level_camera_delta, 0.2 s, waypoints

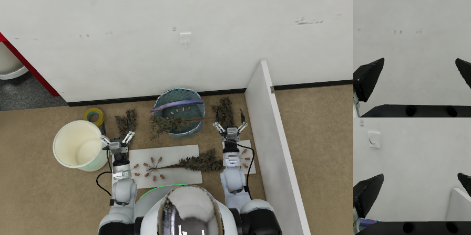R 211 1080 464, 1 -15 99, 100 -5 -1, 95. L -274 1040 403, -16 -29 94, 99 -3 15, 95. Camera 1636, -2 93 37, 100 2 0

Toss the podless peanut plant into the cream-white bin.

R503512499494500501488 L502508506497501494460
